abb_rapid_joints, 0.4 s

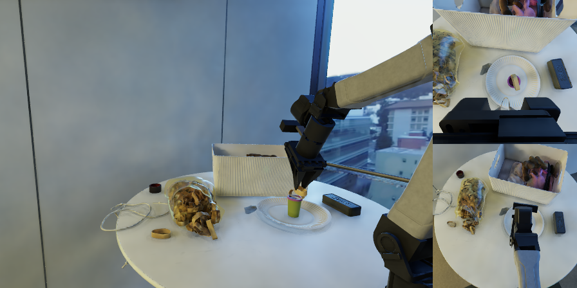R joints -23 75 56 -39 3 7, 270 -118 127, 47 -25 -85, -51 -86 -2, 18. Camera -42 478 336, 74 -66 -16, -66 -75 3
MoveAbsJ [-22.8,74.7,56.0,-39.3,3.2,7.1], vmax, fine, tool0;
g_MoveTo 17.9;

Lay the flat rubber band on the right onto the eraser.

MoveAbsJ [-43.9,89.1,69.9,-39.7,5.1,10.9], vmax, fine, tool0;
g_MoveTo 6.2;
